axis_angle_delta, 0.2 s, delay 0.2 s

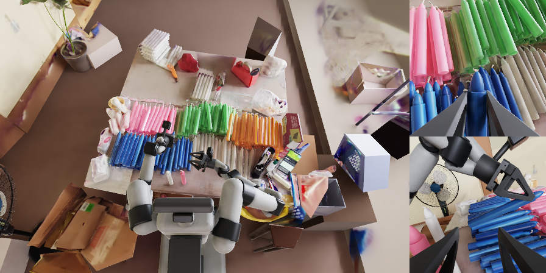R 362 2 178, 21 97 13, 95 -18 -25, 47. L 501 115 163, 64 -33 -69, -34 -93 12, 22. Camera -158 -49 1376, 48 -2 -88, 0 -100 2

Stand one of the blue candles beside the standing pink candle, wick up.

right position: 3.3 1.4 0.9; rotation: 0.91 0.40 0.12 10.3; gripper: 4.8
left position: -1.0 -3.4 4.4; rotation: -0.22 -0.68 -0.70 18.6; gripper: 1.1
